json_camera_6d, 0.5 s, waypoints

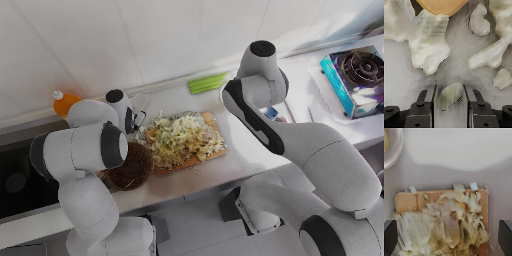R 184 -92 962, -2 37 93, 27 89 -35, 85. L -300 -1 1250, 0 38 93, -39 85 -35, 22. Camera 1372, 0 -38 -93
{"right": {"position": [0.184, -0.092, 0.962], "rotation": [0.961, -0.248, 0.119, 0.275, 0.894, -0.355], "gripper": 0.085}, "left": {"position": [-0.300, -0.001, 1.250], "rotation": [0.922, 0.359, -0.147, -0.387, 0.854, -0.348], "gripper": 0.022}}

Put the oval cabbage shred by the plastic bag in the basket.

{"right": {"position": [0.184, -0.092, 0.962], "rotation": [0.961, -0.248, 0.119, 0.275, 0.894, -0.355], "gripper": 0.085}, "left": {"position": [-0.298, 0.021, 1.150], "rotation": [0.912, 0.381, -0.155, -0.411, 0.844, -0.345], "gripper": 0.000}}
